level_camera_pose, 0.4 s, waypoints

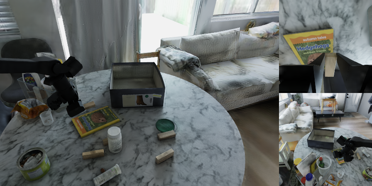R -261 495 603, 18 96 23, -50 -11 86, 20. Camera 565, 1 56 83, 100 -2 0
R435624401518596523450489586020

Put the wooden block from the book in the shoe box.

R441613407524589538488464593000
